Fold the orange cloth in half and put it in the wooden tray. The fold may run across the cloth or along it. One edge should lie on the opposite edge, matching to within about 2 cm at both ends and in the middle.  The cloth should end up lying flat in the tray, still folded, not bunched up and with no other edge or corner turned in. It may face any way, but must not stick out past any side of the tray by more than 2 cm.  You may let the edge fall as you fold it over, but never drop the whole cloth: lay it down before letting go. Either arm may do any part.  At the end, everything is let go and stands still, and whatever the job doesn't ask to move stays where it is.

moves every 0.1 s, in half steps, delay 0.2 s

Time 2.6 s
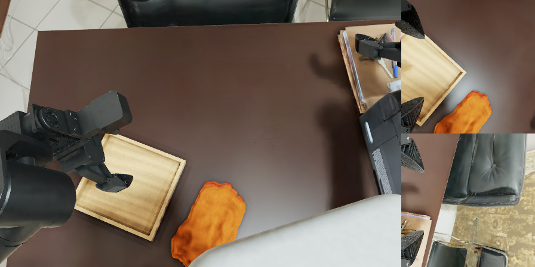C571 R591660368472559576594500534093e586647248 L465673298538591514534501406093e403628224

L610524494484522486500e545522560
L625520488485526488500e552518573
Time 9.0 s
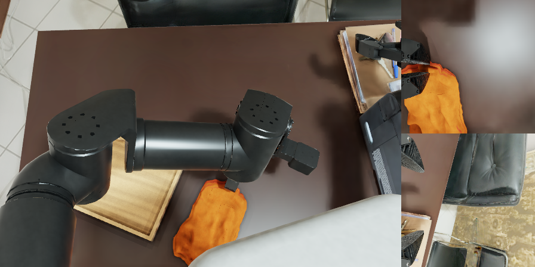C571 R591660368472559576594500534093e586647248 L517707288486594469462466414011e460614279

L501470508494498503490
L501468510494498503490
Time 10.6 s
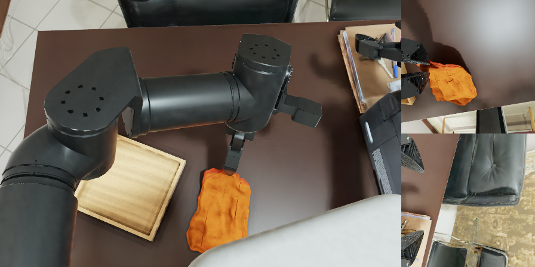C571 R591660368472559576594500534093e586647248 L515687294487584448478446419011e464600284

L482484516496482502490
L478484518498478500490
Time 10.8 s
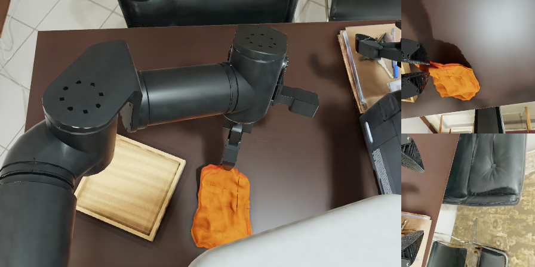C571 R591660368472559576594500534093e586647248 L514686295488583446481445419011e464599284

L484486516498482500490e487478505
L481488514498482500490e485478506
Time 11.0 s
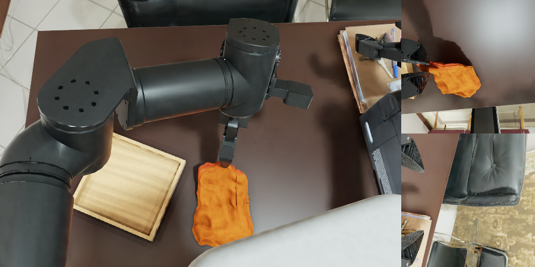C571 R591660368472559576594500534093e586647248 L512685297491583444487444418011e463598284

L476490519502480502490
L472494517500476500490
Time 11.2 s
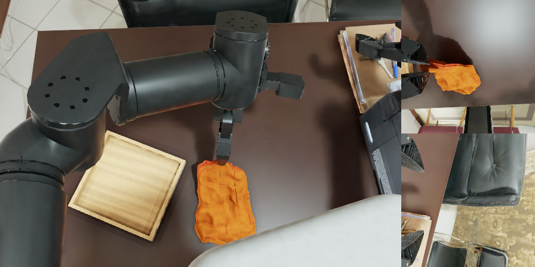C571 R591660368472559576594500534093e586647248 L511683297495582443492442419011e461597285

L485494510500484498490
L483496506498484500490
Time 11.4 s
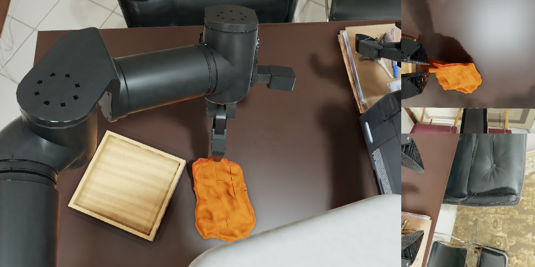C571 R591660368472559576594500534093e586647248 L508683299499582443499443418011e458596285

L480496502494478499490
L475496507494476499490
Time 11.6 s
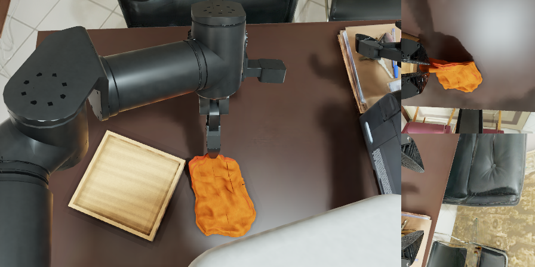C571 R591660368472559576594500534093e586647248 L506682300503582442505442418011e455596285

L473498507494474499490e470494497
L474498503494474499491e468494497
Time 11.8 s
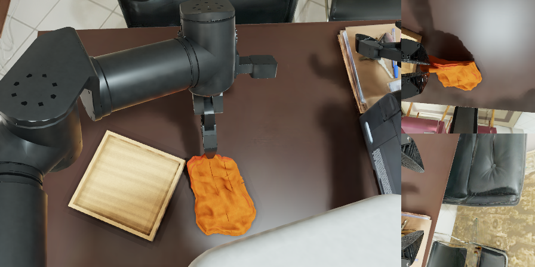C571 R591660368472559576594500534093e586647248 L504682301507581441510441420011e453596285

L473498507496480500490
L476498503494480497491
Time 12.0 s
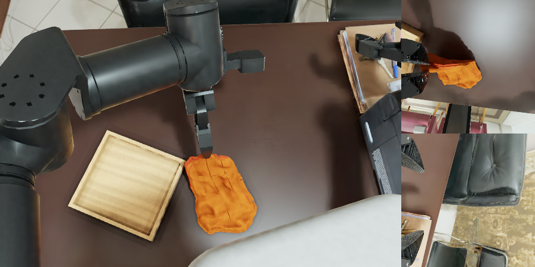C571 R591660368472559576594500534093e586647248 L501682301514579440519438424011e450596284

L475498497492478497491
L470500497492476499491
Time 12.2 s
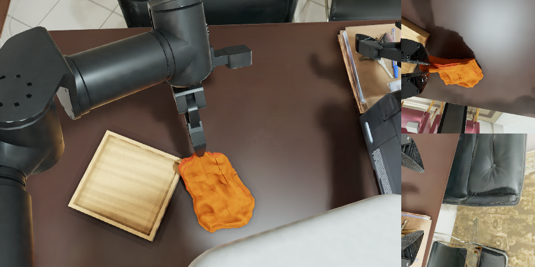C571 R591660368472559576594500534093e586647248 L499682301519577439522436426011e447597284

L473500495494478497491
L475498491493480495491
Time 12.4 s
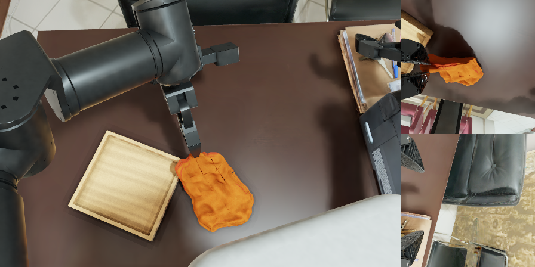C571 R591660368472559576594500534093e586647248 L496682301523576439527435429011e444597283

L475498489491480495491
L481498492494484497491
